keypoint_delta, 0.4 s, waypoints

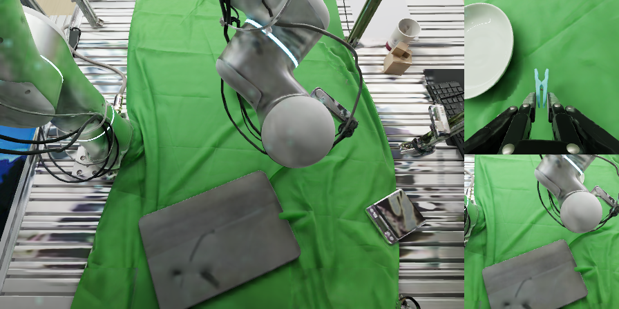R 146 666 378, 15 84 53, 76 25 -60, 12. Camera 726, -1 93 37, 100 1 0

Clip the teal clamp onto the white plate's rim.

R493490510484505490461504502
